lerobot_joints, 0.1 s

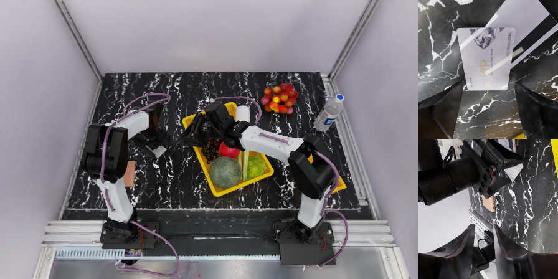R joints 46 106 74 -2 -17 70, 298 119 164, 34 77 -54, -7 -55 -83, 23. L joints -12 109 69 -45 -9 -62, 329 237 17, 11 13 -98, 78 -63 0, 68. Camera -172 14 963, 50 1 -86, 0 -100 -1
{"right_j1.pos": 45.7, "right_j2.pos": 105.8, "right_j3.pos": 73.6, "right_j4.pos": -2.2, "right_j5.pos": -17.4, "right_j6.pos": 69.8, "right_grip.pos": 26, "left_j1.pos": -11.7, "left_j2.pos": 108.7, "left_j3.pos": 68.8, "left_j4.pos": -45.4, "left_j5.pos": -8.7, "left_j6.pos": -62.1, "left_grip.pos": 77}

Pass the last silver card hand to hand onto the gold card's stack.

{"right_j1.pos": 45.7, "right_j2.pos": 105.8, "right_j3.pos": 73.6, "right_j4.pos": -2.2, "right_j5.pos": -17.4, "right_j6.pos": 69.8, "right_grip.pos": 27, "left_j1.pos": -11.8, "left_j2.pos": 108.6, "left_j3.pos": 68.0, "left_j4.pos": -44.8, "left_j5.pos": -8.2, "left_j6.pos": -62.1, "left_grip.pos": 77}
